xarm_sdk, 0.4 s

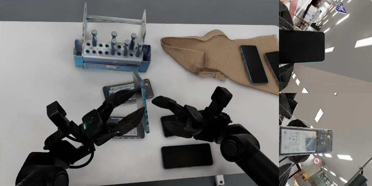R 397 48 191, 9 91 42, 82 17 -54, 94. L 416 84 227, 43 -82 38, -82 -17 54, 74. Camera 152 207 889, 38 -16 -91, -6 -99 15
right.set_servo_cartesian([396.6, 48.4, 190.6, -52.4, -47.1, -34.9])
right.set_gripper_position(850)
left.set_servo_cartesian([416.2, 83.9, 226.6, 54.8, -48.2, 55.2])
left.set_gripper_position(666)

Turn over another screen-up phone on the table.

right.set_servo_cartesian([395.0, 62.0, 189.2, -52.8, -46.6, -34.5])
right.set_gripper_position(848)
left.set_servo_cartesian([415.6, 82.6, 228.2, 54.5, -48.3, 55.4])
left.set_gripper_position(500)
